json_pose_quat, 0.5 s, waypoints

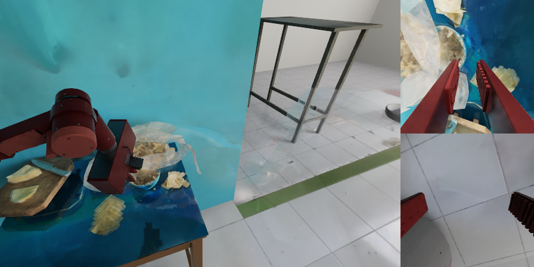R 374 -379 -426, 23 3 -97, 1 -100 -3, 92. L 710 205 148, 33 -2 -94, -94 2 -33, 18. Base. Camera 322 1 567, 82 0 -58, 0 -100 -1
{"right": {"position": [0.374, -0.379, -0.426], "rotation": [0.016, -0.993, -0.002, -0.117], "gripper": 0.092}, "left": {"position": [0.710, 0.205, 0.148], "rotation": [0.114, -0.688, 0.705, -0.126], "gripper": 0.018}, "base": [0.000, 0.000, 0.000]}

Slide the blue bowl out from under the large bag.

{"right": {"rotation": [0.016, -0.993, -0.001, -0.117]}, "left": {"position": [0.739, 0.211, 0.078], "rotation": [0.114, -0.689, 0.705, -0.124]}}
